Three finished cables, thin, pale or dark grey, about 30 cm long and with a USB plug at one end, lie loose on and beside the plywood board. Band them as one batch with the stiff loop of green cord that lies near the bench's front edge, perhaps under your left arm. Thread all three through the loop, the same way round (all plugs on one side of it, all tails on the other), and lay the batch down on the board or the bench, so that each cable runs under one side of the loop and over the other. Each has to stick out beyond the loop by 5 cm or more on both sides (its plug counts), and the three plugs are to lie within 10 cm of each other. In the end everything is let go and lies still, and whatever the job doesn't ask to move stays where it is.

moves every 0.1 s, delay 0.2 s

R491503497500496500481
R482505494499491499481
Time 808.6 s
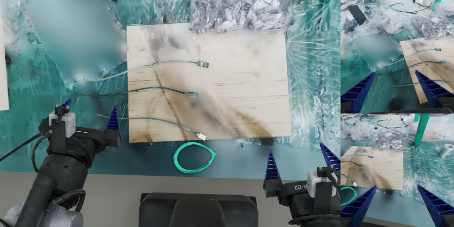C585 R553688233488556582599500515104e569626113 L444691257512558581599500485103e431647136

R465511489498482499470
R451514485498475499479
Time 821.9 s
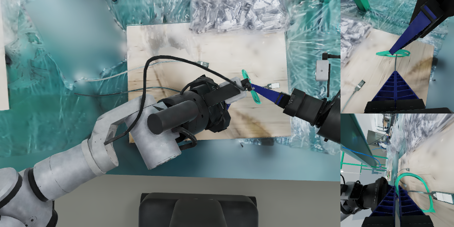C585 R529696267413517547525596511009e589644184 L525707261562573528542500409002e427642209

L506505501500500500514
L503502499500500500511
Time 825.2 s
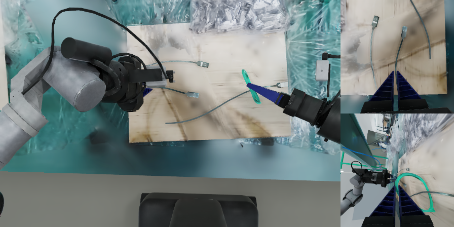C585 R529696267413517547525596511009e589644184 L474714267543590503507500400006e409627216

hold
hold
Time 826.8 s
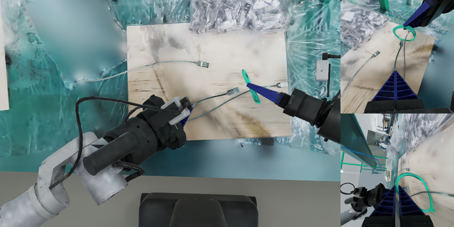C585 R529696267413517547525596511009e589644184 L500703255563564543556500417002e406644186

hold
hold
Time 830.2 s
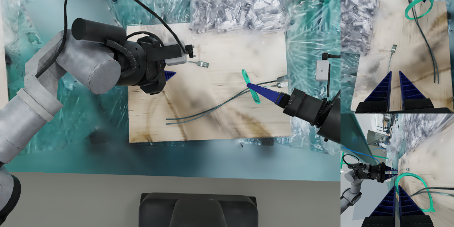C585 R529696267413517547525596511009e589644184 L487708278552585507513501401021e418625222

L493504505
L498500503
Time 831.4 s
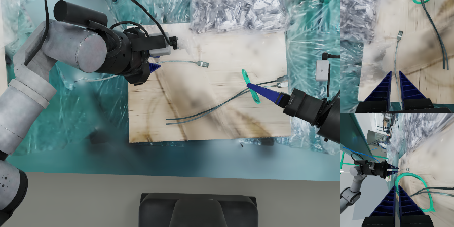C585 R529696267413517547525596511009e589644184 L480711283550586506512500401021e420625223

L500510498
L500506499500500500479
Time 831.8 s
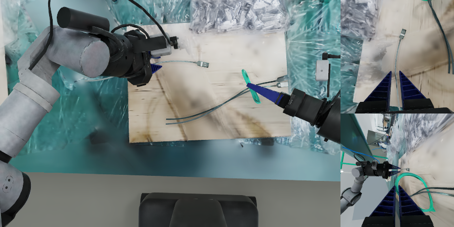C585 R529696267413517547525596511009e589644184 L480714283550586509517500401016e421626222

hold
hold
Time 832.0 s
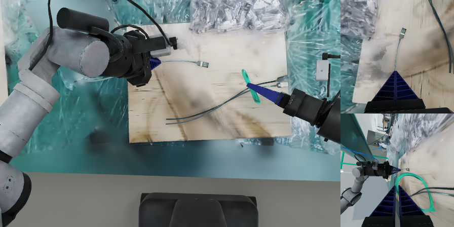C585 R529696267413517547525596511009e589644184 L479714283550586509517500401002e421627222

hold
L501497497500499500499
L503493495501498499499
L508486489502495498499
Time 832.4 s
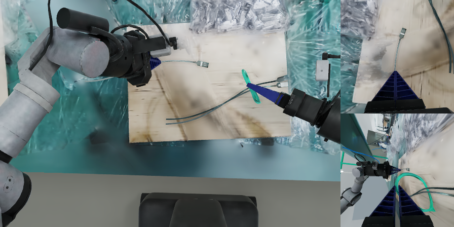C585 R529696267413517547525596511009e589644184 L480714282550586509517500402002e420627222

L512482484502493497499
L521483474503491494499
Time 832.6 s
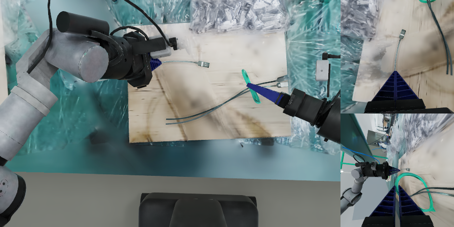C585 R529696267413517547525596511009e589644184 L480712281550586511521501402002e417626221

L525486468504487492499
L530492458504485491499
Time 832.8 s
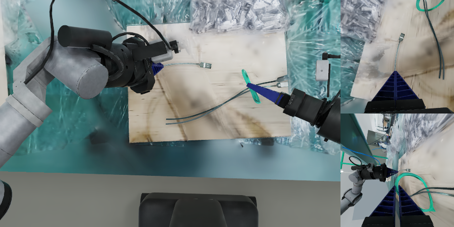C585 R529696267413517547525596511009e589644184 L483709278552584516528502404002e412627217

L533495455505483490499
L533496456504484490499
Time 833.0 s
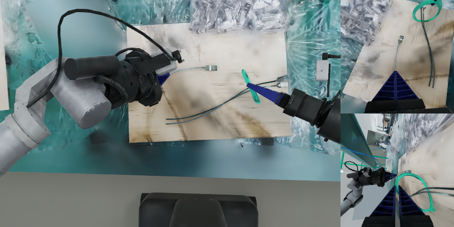C585 R529696267413517547525596511009e589644184 L487706272554581525539503408002e406629211

L531495460503485490499
L522495473503488493499
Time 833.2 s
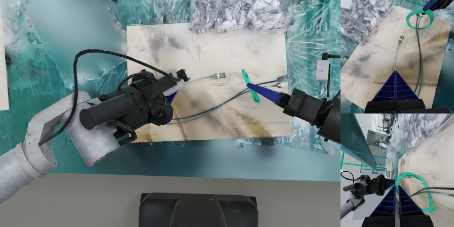C585 R529696267413517547525596511009e589644184 L493706263555576535551503414002e404634202

L514498480501492495499
L505498493501496498499
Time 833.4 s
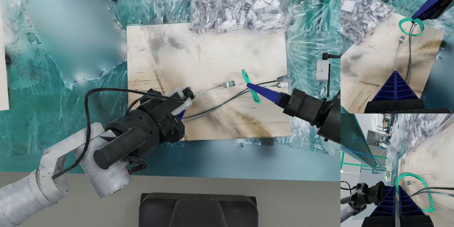C585 R529696267413517547525596511009e589644184 L498705256555572542559502420002e406641193

L502499498
hold
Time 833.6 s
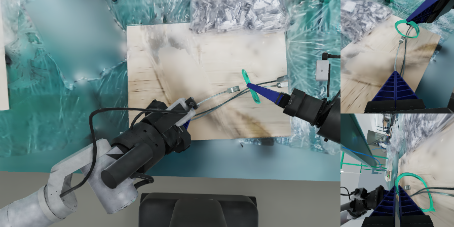C585 R529696267413517547525596511009e589644184 L500705253555570545563500422002e407644187

hold
hold
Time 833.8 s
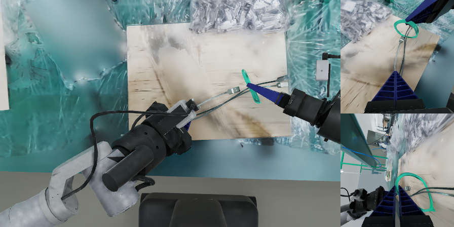C585 R529696267413517547525596511009e589644184 L500705252555570546563500423002e408645187

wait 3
L505499502
L510499505
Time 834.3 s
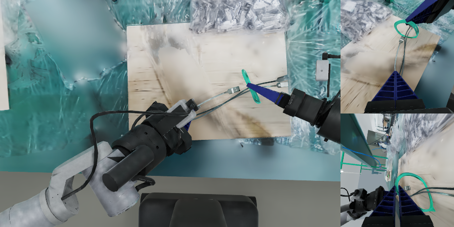C585 R529696267413517547525596511009e589644184 L500705253555570546564500423002e408645187

L519499509
L525500511
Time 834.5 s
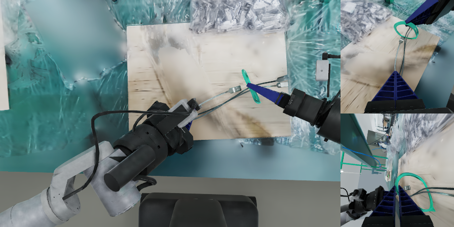C585 R529696267413517547525596511009e589644184 L502704253555569546564500423002e409645187

L530502511
L530506511
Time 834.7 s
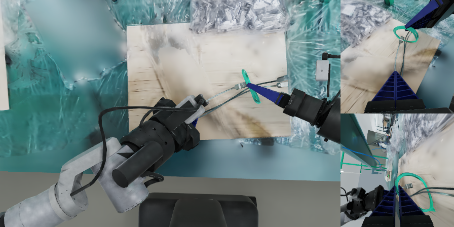C585 R529696267413517547525596511009e589644184 L506704255555569546564500423002e413647189

L530509510
L529510509
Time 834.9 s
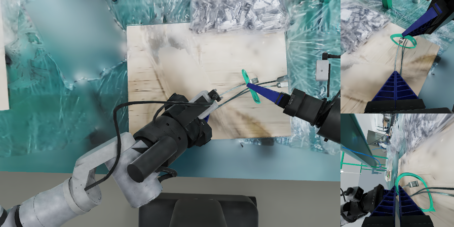C585 R529696267413517547525596511009e589644184 L513704258556569546564500423002e419648192

L528510508
L528510508
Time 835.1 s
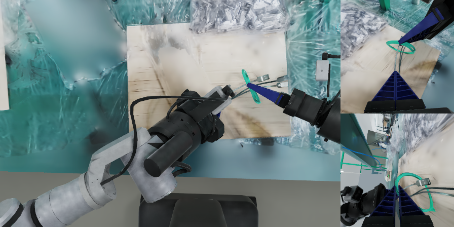C585 R529696267413517547525596511009e589644184 L519705260555569546564500423002e425650194

L521508506
L513506503
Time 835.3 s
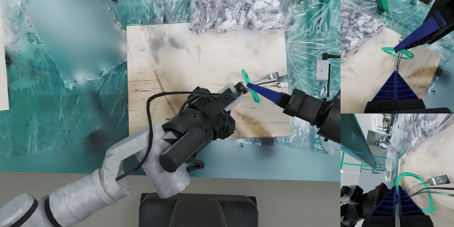C585 R529696267413517547525596511009e589644184 L525707261555569546564500423002e431650196

L505504501500500500514
L503502500500500500511e498496508
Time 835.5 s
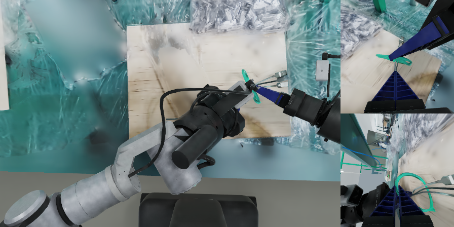C585 R529696267413517547525596511009e589644184 L529708262555569546564500423002e435650197

L500502499500500500507e496496508
hold
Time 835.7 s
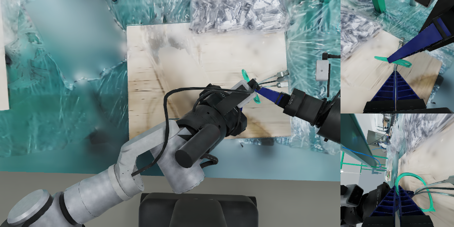C585 R529696267413517547525596511009e589644184 L530708262555569546564500423008e436650198

L499502499
hold
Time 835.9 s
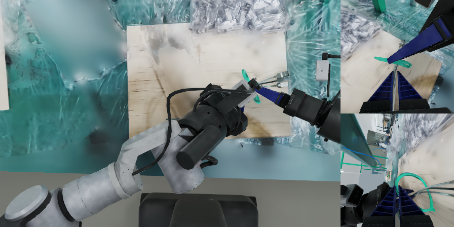C585 R529696267413517547525596511009e589644184 L530708263555569546564500423012e435649200

hold
L496496497
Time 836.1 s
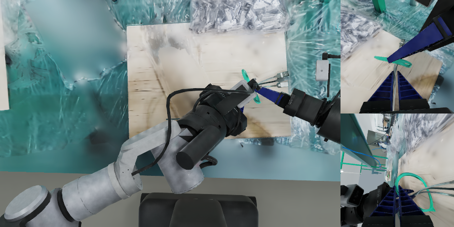C585 R529696267413517547525596511009e589644184 L530709262555569546564500423012e435649199

L492491495
L481482490
L471475485
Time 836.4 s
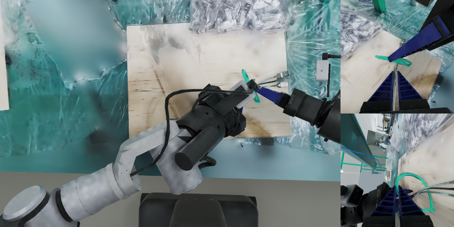C585 R529696267413517547525596511009e589644184 L529708262555569546564501423012e433649199

R497501498503499495491 L460472481500500500513
R494503496505499490491 L455471478500500499513
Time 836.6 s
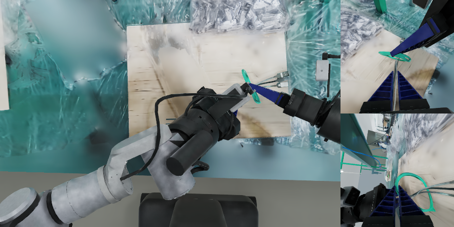C585 R529696267413517547525596511009e589644184 L524704260555569546564501423012e428649198

R487507491509499482491 L448476482500498499540
R482510488512498474491 L446480485500496499535
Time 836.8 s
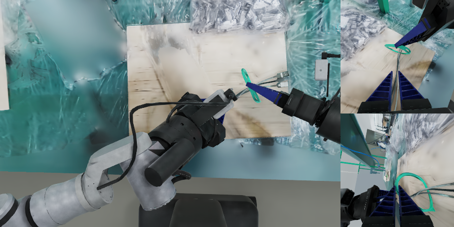C585 R528696267414520547530594513009e590643182 L515699256555570546564501423020e419647195

R480513485514498470491 L442487490501494499540
R479513485515497471491 L441491494501492498538
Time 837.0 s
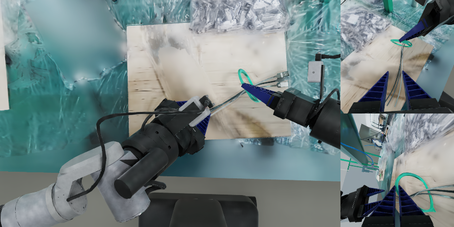C585 R526698266418531549544587519009e593642178 L504694253554569547565501424044e409643191

R483505487510496484491 L464497497500495499526
R487504487506496489491 L467497497501495499523
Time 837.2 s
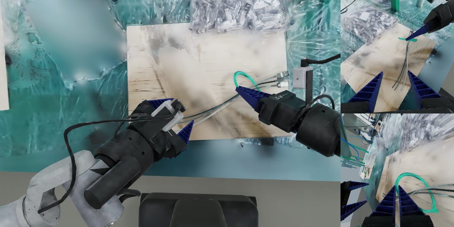C585 R523701265427544552564573526009e598639176 L491692252553569550569501427072e400639186

R492508494507499486491 L479496498501497498514e488491483
R483507489509496485491e482520481 L466499498500496500508
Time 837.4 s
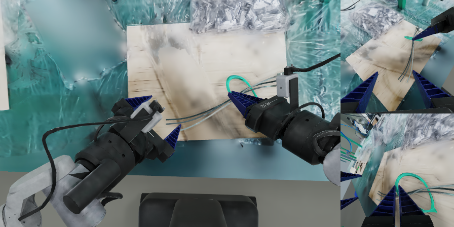C585 R520703262431549553570564532009e601636177 L484691252551568552571501430092e394635181

R487507494510499483491e469530468 L480496500500497499500
R492510497512501479491 L480499499500497500500
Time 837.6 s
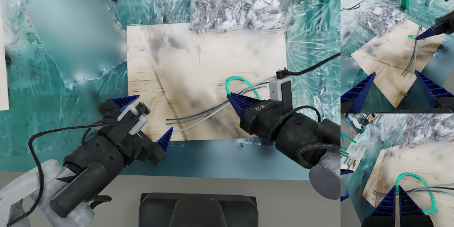C585 R518705261435554554576555536009e600637176 L479691252551567554573500431102e391632177

R492514496514500475491 L484497499500497499500
R490512493510499481491 L487500499
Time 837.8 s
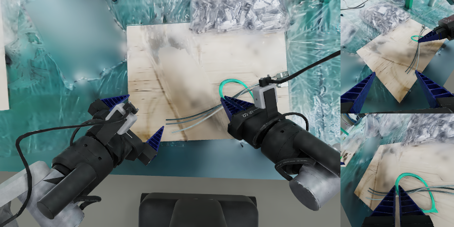C585 R516707260443558558582540541009e593643170 L474691252549567555574501433102e388630175

R492509494506499488491 L497499500
R497505497503499494514
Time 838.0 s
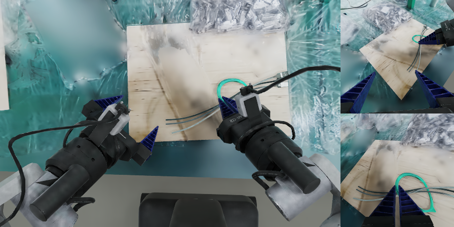C585 R514710259453562563587521544009e584648164 L471691252548567556576500434102e387628174

R498502497501500499513
R501501499500500499510e497501496
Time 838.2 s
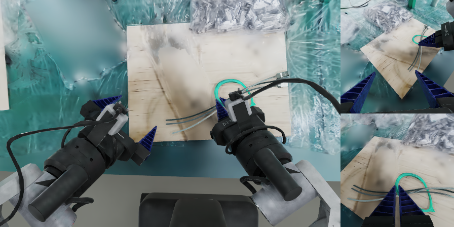C585 R513711259458563565588513545010e580650162 L470691252548567556576500435102e387628173

hold
hold
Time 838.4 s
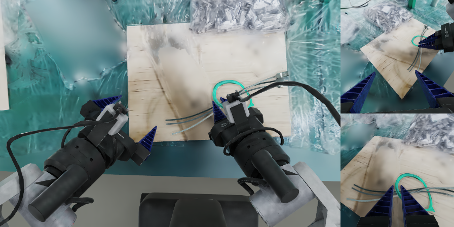C585 R513711259458563565588512545020e579650161 L470691252548567556576500435102e387628173

hold
hold
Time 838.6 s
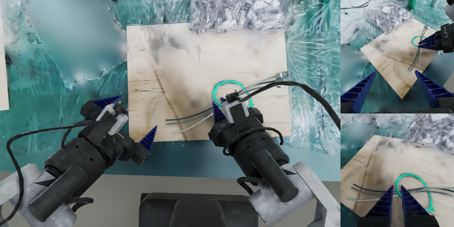C585 R513711259458563565588512545020e578651161 L470691252548567556576500435102e387628173

R501496498
R501491497
R506482494500500500536
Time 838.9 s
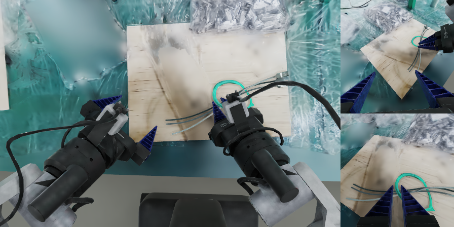C585 R513711258458563565588512545020e578651161 L470690252548567556576500435102e387628173

R509475492500500500536
R514472488500500500540
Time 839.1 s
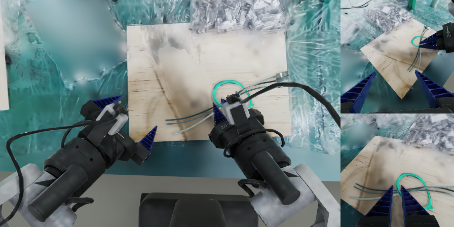C585 R513709257458564565588512545027e579650160 L470690252548567556576500435102e387628173

R517471484501500501538
R519474483501501500540
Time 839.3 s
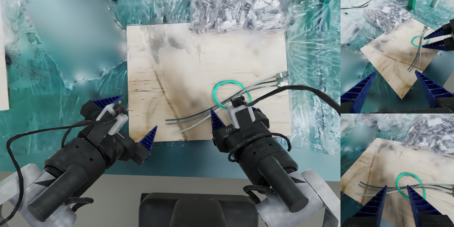C585 R516704255458564565588512545057e582648158 L470690252548567556576500435102e387628173

R519476483500501500524
R514482488500500500510
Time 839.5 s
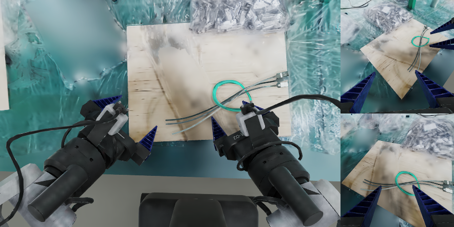C585 R519698252458563565588512545085e586646154 L470690252548567556576500435102e387628173

R510488493
R505495497
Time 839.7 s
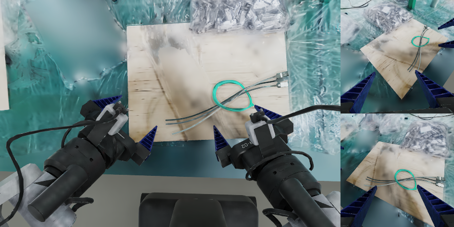C585 R522694248458563565589512545101e589643151 L470690252548567556576500435102e387628173

R502498499
hold
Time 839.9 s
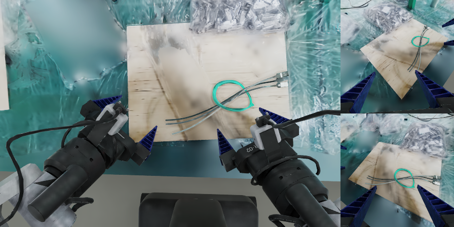C585 R524692247458563565588512545102e591642150 L470690252548567556576500435102e387628173

hold
hold
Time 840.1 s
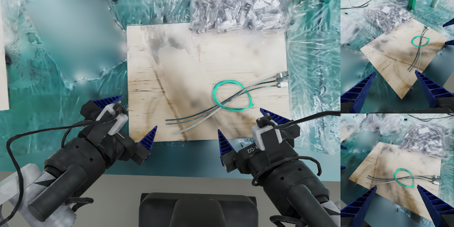C585 R524691247458563565588512545102e591641150 L470690252548567556576500435102e387628173

hold
hold
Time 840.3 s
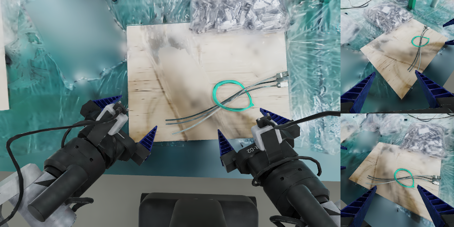C585 R524691247458563565588512545102e591641149 L470690252548567556576500435102e387628173

hold
hold
